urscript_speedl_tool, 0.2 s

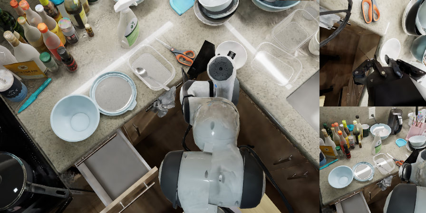R 252 1179 492, 22 90 38, 47 -43 77, 38. Camera 1258, 0 96 28, 100 0 0

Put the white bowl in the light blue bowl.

speedl(in_tool([0.000, 0.000, 0.033, 0.00, 0.00, 0.00]), a=5)
rq_move(147)
